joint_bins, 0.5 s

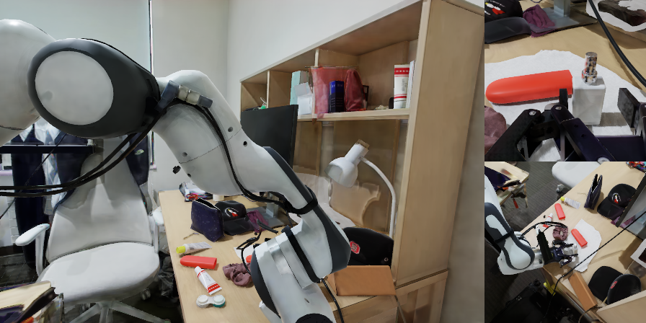R joints -26 54 6 -96 94 114 32, 714 -53 37, 61 75 -25, 78 -63 0, 54. Camera 240 -503 426, 55 82 -14, 83 -56 2

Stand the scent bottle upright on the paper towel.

119 97 121 101 120 116 133 158
